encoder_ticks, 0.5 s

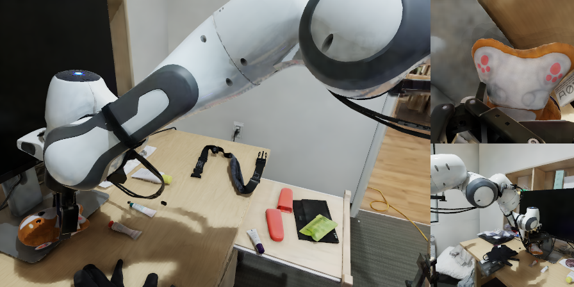R joints -5 68 21 -64 -21 145 -49, 805 144 49, 23 14 -96, -90 41 -16, 88. Camera 267 376 519, 48 -74 -46, -83 -56 5
1990,2821,2288,1315,1812,3695,1486,88

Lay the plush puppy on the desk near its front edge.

2003,2873,2290,1390,1815,3679,1467,48
